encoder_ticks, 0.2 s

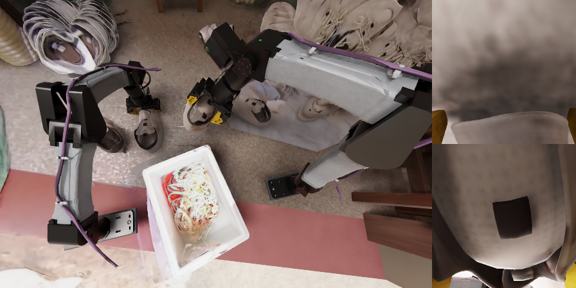R joints 37 107 92 -55 -26 75, 294 -36 264, -2 54 -84, -56 -71 -44, 80. L joints -16 157 126 -60 0 -14, 480 215 16, -2 1 -100, -2 -100 -1, 92. Camera 52 11 669, 29 -15 -95, -20 -98 10
2470,3261,3090,1423,1748,2902,80,1869,3832,3484,1360,2047,1883,92

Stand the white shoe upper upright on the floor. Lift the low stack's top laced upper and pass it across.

2470,3261,3090,1423,1748,2902,73,1868,3799,3506,1302,2048,1877,93
